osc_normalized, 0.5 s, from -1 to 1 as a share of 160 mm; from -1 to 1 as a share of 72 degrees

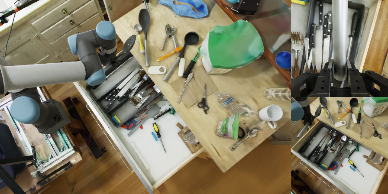R 448 40 325, -13 -4 -99, -32 95 1, 17. Camera 386 -410 1410, 11 18 -98, 85 -53 0

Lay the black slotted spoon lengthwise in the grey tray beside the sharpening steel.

[-0.363, -0.006, -0.390, -0.017, 0.076, -0.109, 1.00]
